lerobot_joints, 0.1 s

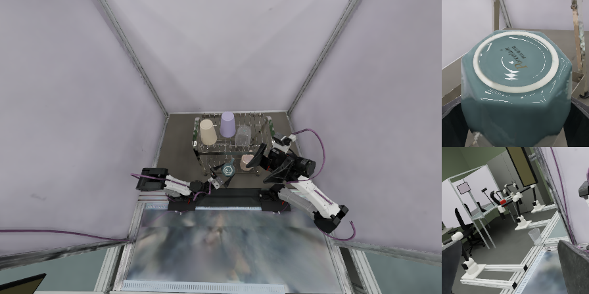R joints 39 37 43 50 -57 80, 4 -104 480, -29 84 46, 75 50 -43, 91. L joints -92 71 9 79 -37 27, 107 -2 212, 58 -78 23, -73 -62 -27, 79. Camera -165 14 960, 50 3 -87, 1 -100 -3
{"right_j1.pos": 38.6, "right_j2.pos": 37.0, "right_j3.pos": 43.4, "right_j4.pos": 50.0, "right_j5.pos": -57.3, "right_j6.pos": 79.8, "right_grip.pos": 99, "left_j1.pos": -91.5, "left_j2.pos": 71.0, "left_j3.pos": 9.1, "left_j4.pos": 79.3, "left_j5.pos": -36.9, "left_j6.pos": 27.1, "left_grip.pos": 86}

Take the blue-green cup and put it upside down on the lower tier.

{"right_j1.pos": 38.5, "right_j2.pos": 37.2, "right_j3.pos": 43.1, "right_j4.pos": 50.0, "right_j5.pos": -57.4, "right_j6.pos": 79.9, "right_grip.pos": 100, "left_j1.pos": -80.5, "left_j2.pos": 82.9, "left_j3.pos": 15.2, "left_j4.pos": 78.3, "left_j5.pos": -40.9, "left_j6.pos": 15.2, "left_grip.pos": 41}
